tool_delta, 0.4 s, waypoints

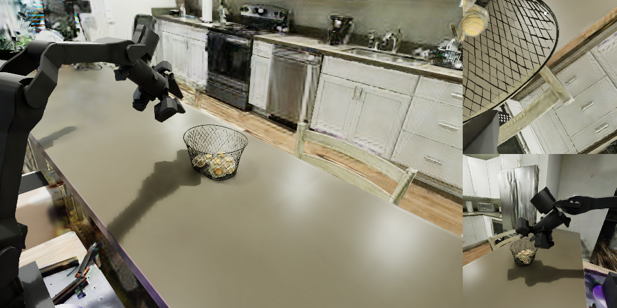R -130 307 829, 57 66 49, -22 -45 87, 54. Camera 517, 2 49 87, 100 -5 0

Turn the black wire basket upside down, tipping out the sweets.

R517506526500494438491
